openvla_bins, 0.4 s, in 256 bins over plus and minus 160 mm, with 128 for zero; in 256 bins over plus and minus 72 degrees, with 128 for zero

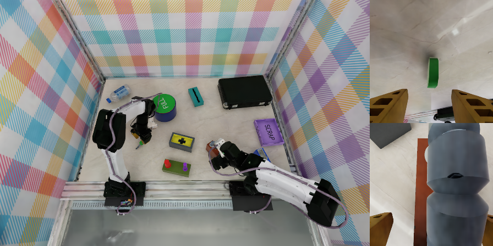R 176 167 948, -32 -1 95, 81 -53 26, 86. L -242 91 1006, -22 73 65, 79 52 -32, 45. Camera 967, -1 -50 -87

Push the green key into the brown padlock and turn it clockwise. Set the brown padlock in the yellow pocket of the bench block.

128 128 128 128 128 128 234 128 128 128 128 128 128 120
